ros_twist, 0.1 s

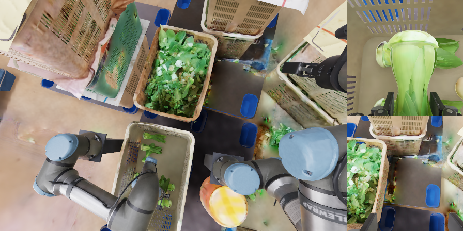R 369 -446 1077, 48 1 -88, -1 -100 -2, 88. L -311 -40 265, -34 -9 -94, 0 100 -9, 48. Camera 99 -133 1533, 17 8 -98, 16 -99 -6

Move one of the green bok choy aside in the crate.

right_twist: {linear: {x: 0.000, y: 0.000, z: 0.000}, angular: {x: 0.00, y: 0.00, z: 0.00}}
right_gripper: {position: 0.088}
left_twist: {linear: {x: 0.000, y: 0.000, z: 0.000}, angular: {x: 0.00, y: 0.00, z: 0.00}}
left_gripper: {position: 0.009}
